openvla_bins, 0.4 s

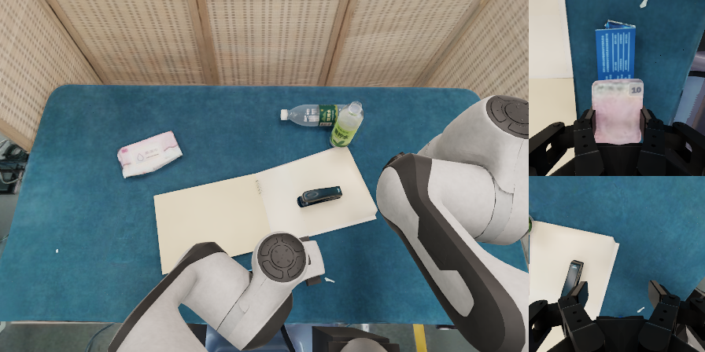R 288 46 681, -2 36 93, 52 80 -30, 68. L 18 230 754, -2 36 93, 23 91 -35, 45. Camera 883, 2 -36 -93

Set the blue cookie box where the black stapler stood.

129 128 128 128 128 128 205 128 129 131 128 128 128 14
